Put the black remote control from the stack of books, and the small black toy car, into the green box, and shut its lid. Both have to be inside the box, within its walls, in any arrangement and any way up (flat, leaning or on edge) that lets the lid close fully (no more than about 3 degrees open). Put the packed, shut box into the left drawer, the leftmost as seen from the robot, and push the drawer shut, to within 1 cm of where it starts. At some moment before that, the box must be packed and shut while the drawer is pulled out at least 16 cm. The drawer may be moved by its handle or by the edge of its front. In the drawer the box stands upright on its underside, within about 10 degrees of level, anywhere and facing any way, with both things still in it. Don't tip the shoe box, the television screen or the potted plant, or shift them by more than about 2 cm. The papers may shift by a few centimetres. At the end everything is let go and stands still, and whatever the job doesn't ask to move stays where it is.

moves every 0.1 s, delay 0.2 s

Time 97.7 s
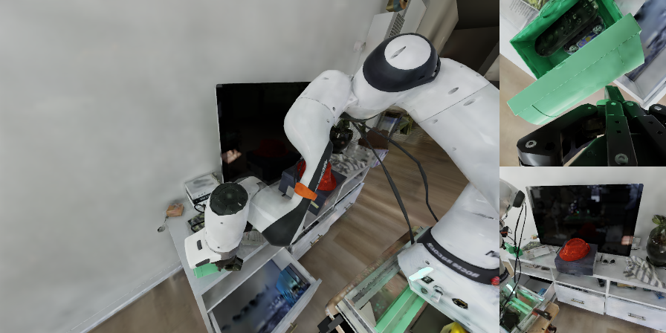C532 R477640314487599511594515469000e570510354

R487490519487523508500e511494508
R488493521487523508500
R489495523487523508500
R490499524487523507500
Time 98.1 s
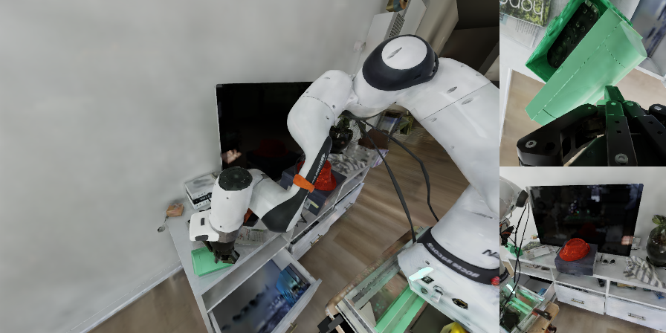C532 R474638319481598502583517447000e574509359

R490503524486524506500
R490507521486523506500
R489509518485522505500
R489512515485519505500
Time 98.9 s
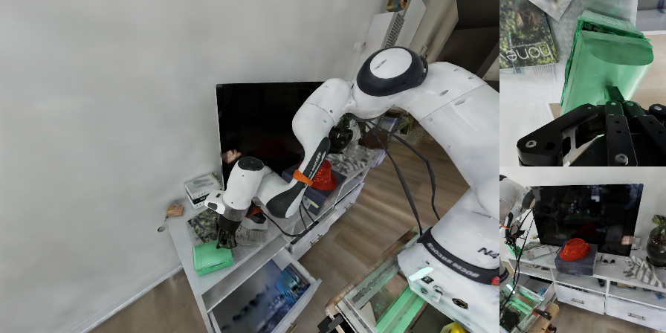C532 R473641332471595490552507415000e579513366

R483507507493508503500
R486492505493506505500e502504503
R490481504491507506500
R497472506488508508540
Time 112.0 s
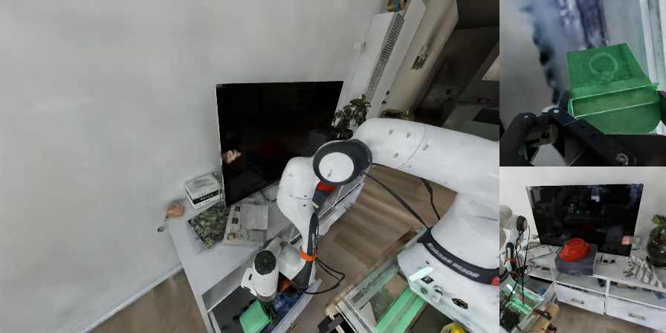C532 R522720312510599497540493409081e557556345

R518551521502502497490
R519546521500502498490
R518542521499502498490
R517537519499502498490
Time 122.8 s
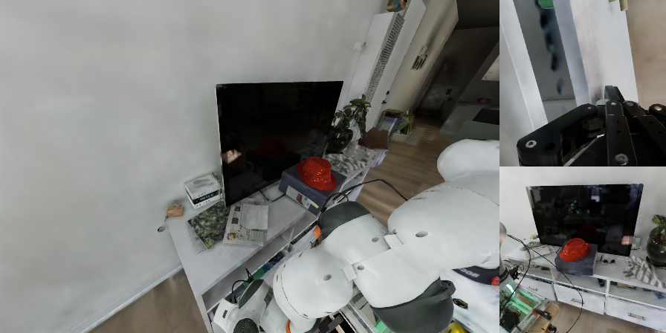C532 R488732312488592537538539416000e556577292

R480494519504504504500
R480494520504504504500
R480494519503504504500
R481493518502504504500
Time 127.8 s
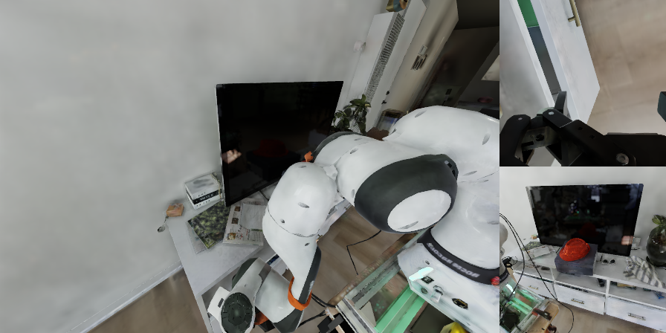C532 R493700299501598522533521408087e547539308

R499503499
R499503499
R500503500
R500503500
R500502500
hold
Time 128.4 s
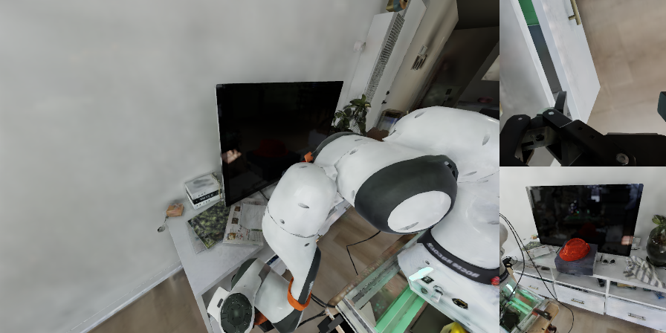C532 R493700299501597522533521408087e547539308

hold
hold
hold
hold
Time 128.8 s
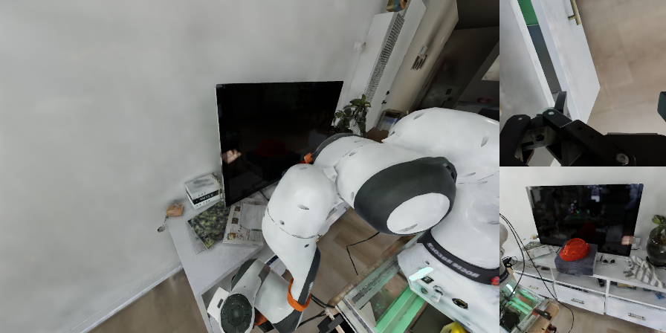C532 R493701299501597522533521408087e547540308

hold
hold
hold
hold
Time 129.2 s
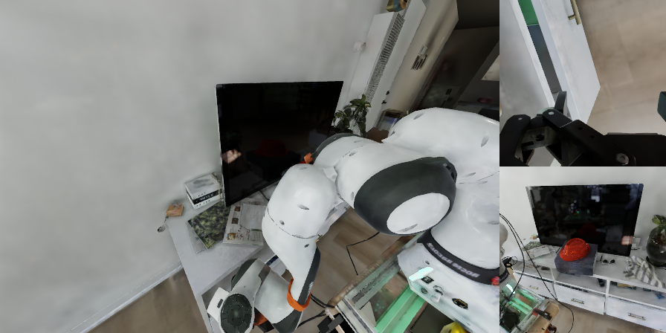C532 R493701299500597522533521408087e547540308

hold
hold
hold
hold
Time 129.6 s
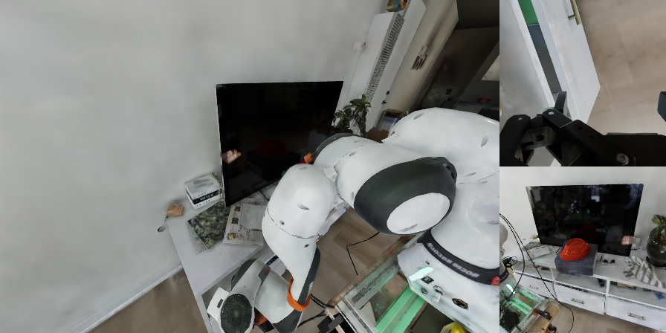C532 R493701299500597522533521408087e547540308

hold
hold
hold
hold
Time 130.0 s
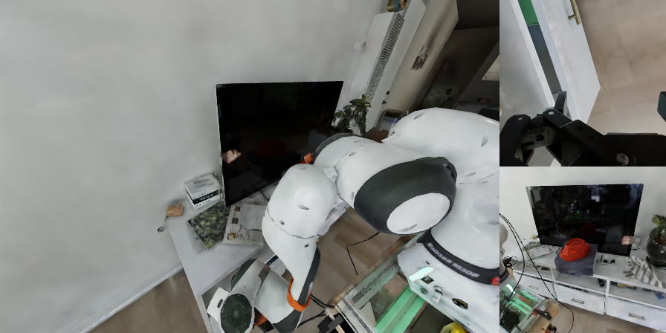C532 R493701299500597522533521408087e547540308

done
